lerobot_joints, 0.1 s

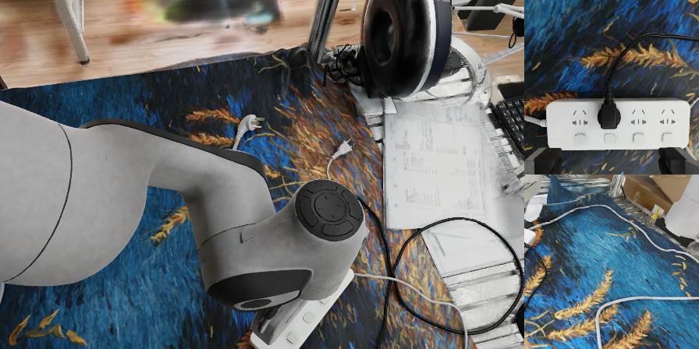R joints -26 37 15 -107 -21 145 -79, 632 -142 120, 5 -6 -100, 81 59 0, 71. Camera 481 -280 820, 17 43 -88, 97 -23 8
{"j1.pos": -26.4, "j2.pos": 37.2, "j3.pos": 14.6, "j4.pos": -106.9, "j5.pos": -20.7, "j6.pos": 145.0, "j7.pos": -79.1, "grip.pos": 91}

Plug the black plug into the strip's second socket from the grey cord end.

{"j1.pos": -27.8, "j2.pos": 34.5, "j3.pos": 16.4, "j4.pos": -107.9, "j5.pos": -18.7, "j6.pos": 142.2, "j7.pos": -80.7, "grip.pos": 100}
